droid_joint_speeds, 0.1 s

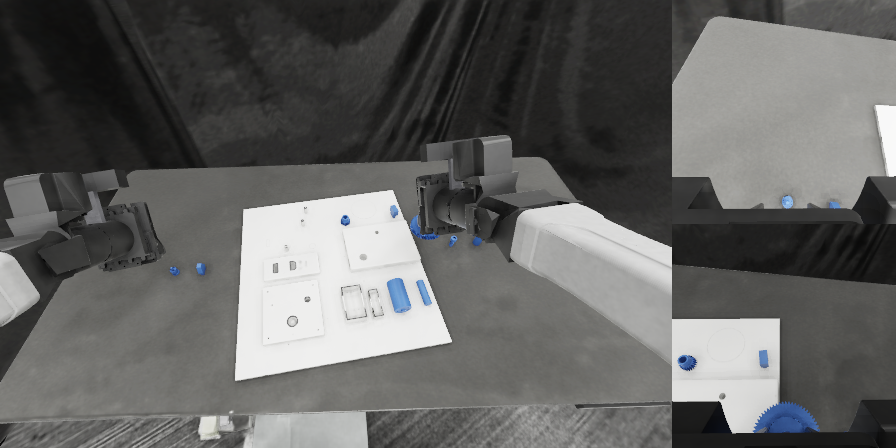R joints 6 106 78 -14 1 0, 487 -204 101, 74 6 -67, 9 -100 1, 30. L joints 10 103 74 -16 0 0, 459 328 94, 70 11 -70, 17 -99 0, 38. Camera 157 -11 544, 61 -2 -79, -6 -100 -2

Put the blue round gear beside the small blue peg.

[-0.17, -0.31, -0.40, 0.03, 0.02, -0.02, 1.00, 0.00, 0.00, 0.00, 0.00, 0.00, 0.00, 0.49]
